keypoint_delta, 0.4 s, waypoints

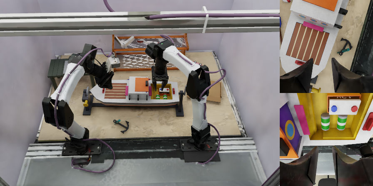R 101 980 894, -2 100 2, 100 2 -1, 30. L -151 913 861, 68 70 22, 31 -1 -95, 36. Camera 1172, 0 75 66, 100 0 0

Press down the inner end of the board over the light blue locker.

R498508504508500494499499494 L501500499500501497496500505
